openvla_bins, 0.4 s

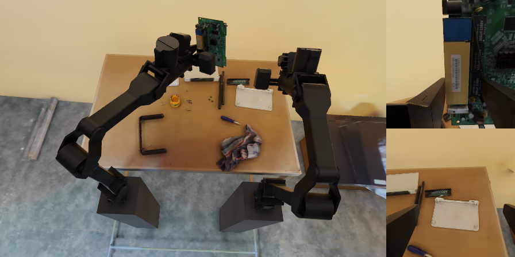R 284 -175 768, 2 -41 91, 100 6 1, 86. L 24 -259 742, 58 -62 53, 81 36 -46, 30. Camera 890, 2 -46 -89

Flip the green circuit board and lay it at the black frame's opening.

128 128 128 128 128 128 255 112 184 196 39 95 129 0
